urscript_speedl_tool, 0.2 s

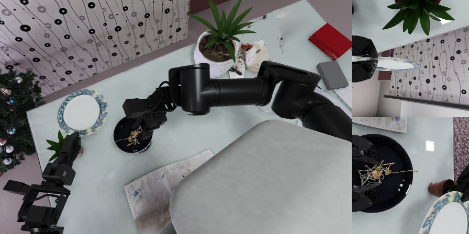R -152 728 176, -56 79 -26, -42 0 91, 38. L -342 664 149, 9 30 95, 2 -95 30, 3. Camera 858, 0 95 31, 100 0 0

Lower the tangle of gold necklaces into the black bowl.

speedl(in_tool([0.036, 0.000, -0.049, 0.00, -0.01, -0.04]), a=5) # right
rq_move(123) # right
speedl(in_tool([0.000, 0.000, 0.000, 0.00, 0.00, 0.00]), a=5) # left
rq_move(255) # left
